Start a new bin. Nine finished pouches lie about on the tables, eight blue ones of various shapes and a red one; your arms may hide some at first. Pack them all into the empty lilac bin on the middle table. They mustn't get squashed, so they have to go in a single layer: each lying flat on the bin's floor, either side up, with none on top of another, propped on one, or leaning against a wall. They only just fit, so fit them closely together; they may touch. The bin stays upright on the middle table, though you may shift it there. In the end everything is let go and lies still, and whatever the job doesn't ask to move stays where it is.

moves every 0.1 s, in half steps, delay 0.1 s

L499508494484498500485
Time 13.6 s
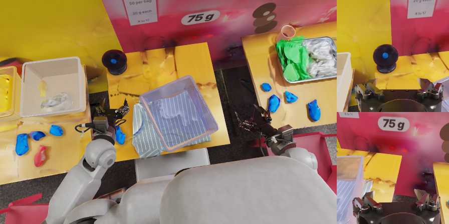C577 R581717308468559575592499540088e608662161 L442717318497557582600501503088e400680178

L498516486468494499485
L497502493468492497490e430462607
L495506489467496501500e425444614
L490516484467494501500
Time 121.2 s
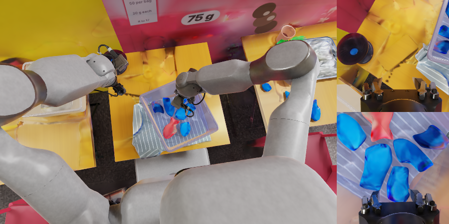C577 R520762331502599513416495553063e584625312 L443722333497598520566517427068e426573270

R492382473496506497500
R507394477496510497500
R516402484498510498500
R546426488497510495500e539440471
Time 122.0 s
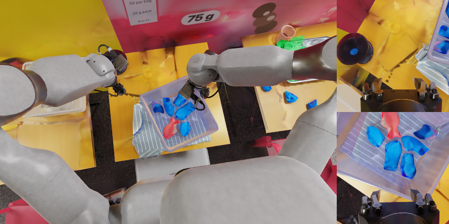C577 R534726327509599508424501565063e600601302 L443722333497598520566517427068e426573270

R567500512
R565508511500504500500
R565512511
R564516515500504500500
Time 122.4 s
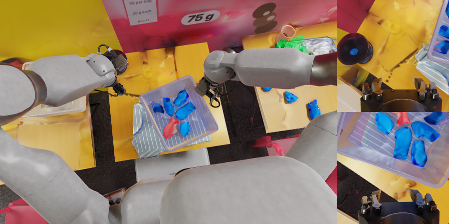C577 R546727329510599508426502567063e609600297 L443722333497598520566517427068e426573270

R564516517
R564518519500506500500
R564520519500506500500
R564522521
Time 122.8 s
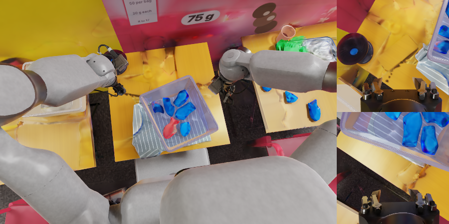C577 R561731332510599507428502569063e618602291 L443722333497598520566517427068e426573270

R562524521502504500500
R562524521
R562526519500504500500
R564528519500506500500
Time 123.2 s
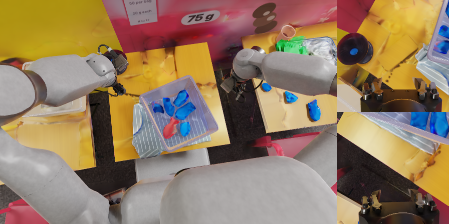C577 R574736336510599507429502570063e623605286 L443722333497598520566517427068e426573270

R564528519
R564526519500504500500
R564526519500506500500
R566526522
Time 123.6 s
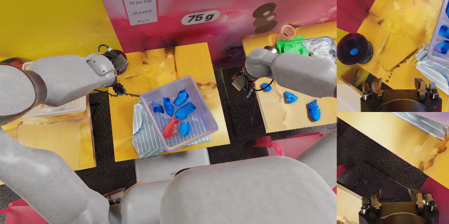C577 R585741339510599507431502572063e627608284 L443722333497598520566517427068e426573270

R566526520502504500500
R566526522
R566528518500504500500
R566526520500506500500
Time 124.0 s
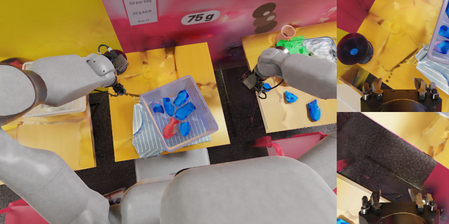C577 R600747344509599507432501574063e629611281 L443722333497598520566517427068e426573270

R568526520
R568526522502504498500
R568528520
R568528520500504500500
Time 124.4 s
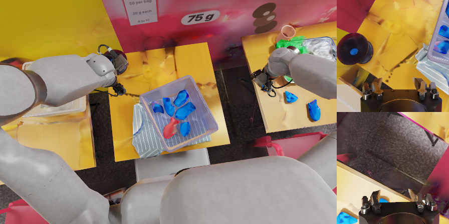C577 R613753347509599507434501575063e630614281 L443722333497598520566517427068e426573270

R570528520
R568528522502506498500
R538516514
R531516511
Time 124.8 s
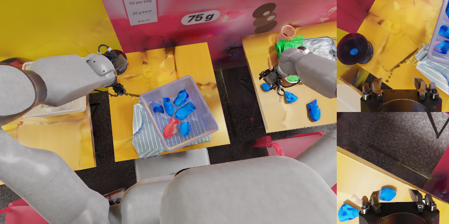C577 R625758350509599507436500577063e630618283 L443722333497598520566517427068e426573270

R530520514
R536520513
R521510511
R513512510500502500500
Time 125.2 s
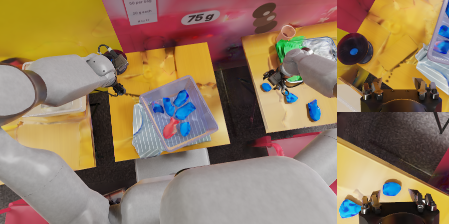C577 R632762352510599507437501578063e628621285 L443722333497598520566517427068e426573270

R509516509
R509516507
R507512507
R505510509
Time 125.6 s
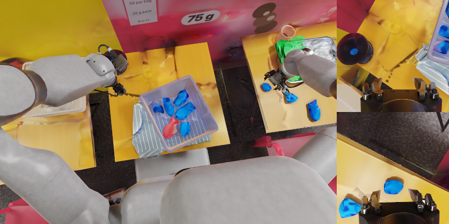C577 R635765353510599507437501578063e627623286 L443722333497598520566517427068e426573270

R503508508
R503508507
R503508507
R501506506
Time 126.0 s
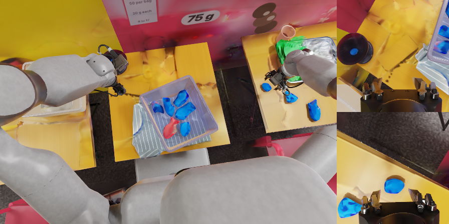C577 R636767353510599507437501578063e626625287 L443722333497598520566517427068e426573270

R497502506
R495500505
R493500505
R493500505
R493500505
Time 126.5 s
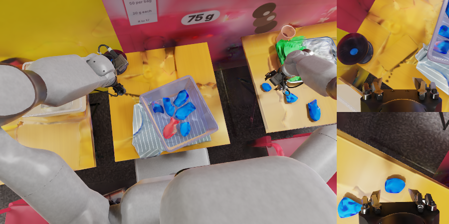C577 R637768353510599507437501578063e626625288 L443722333497598520566517427068e426573270

R497500504
hold
hold
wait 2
R500518500500502502516
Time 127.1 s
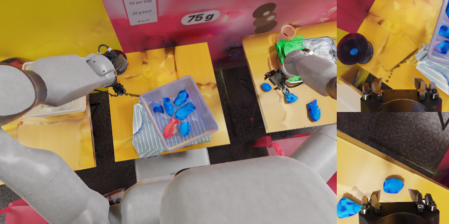C577 R636768354510599507437501578063e626626288 L443722333497598520566517427068e426573270

R502534500500500502516
R506536499500500498511
R506528499
R502522500
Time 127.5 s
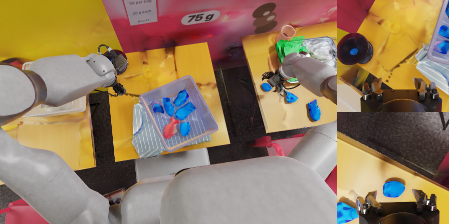C577 R636773354509599507438500578078e624629290 L443722333497598520566517427068e426573270

R504518501
R504514503
R504512503
R502512500e484504514
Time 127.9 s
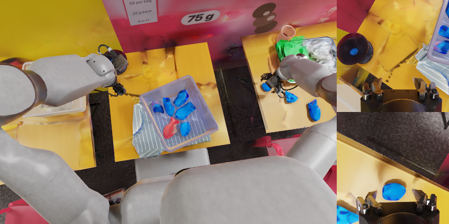C577 R636777354510599507438500578078e622632291 L443722333497598520566517427068e426573270

R502512500e482502516
R506510499
R508504499
R505502497
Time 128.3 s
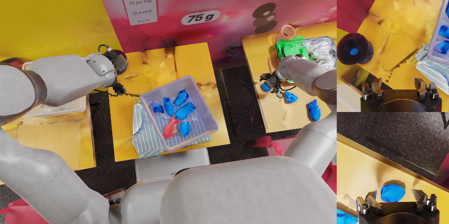C577 R636779355510599508438500578078e620633294 L443722333497598520566517427068e426573270

hold
hold
hold
R502500498500498500460
R502500498500498500460
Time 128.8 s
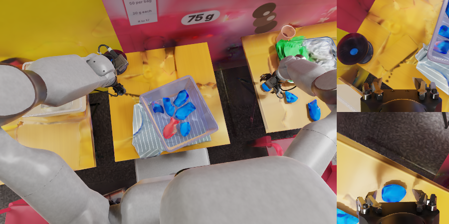C577 R637780354510599507438500578073e620633294 L443722333497598520566517427068e426573270

R502500498500500500460
R500500500500500500477
R500500500500500500481
R500500500500500500481
